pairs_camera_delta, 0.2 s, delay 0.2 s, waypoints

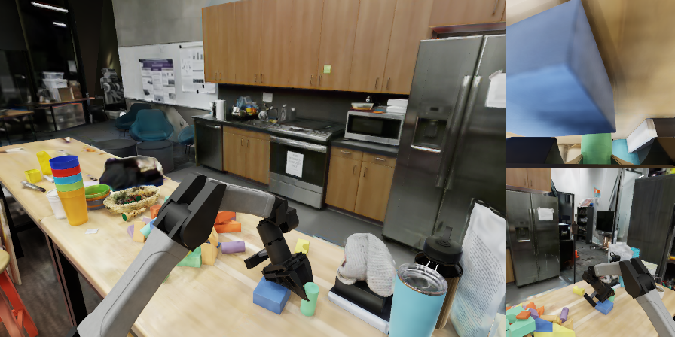R 135 301 663, 40 91 -14, 72 -22 66, 26. Camera 556, 1 -95 -33

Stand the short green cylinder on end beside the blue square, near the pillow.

position x=+1 y=+4 z=+0 rotation rx=+0.3 ry=+0.3 rz=+0.6 grip=-5
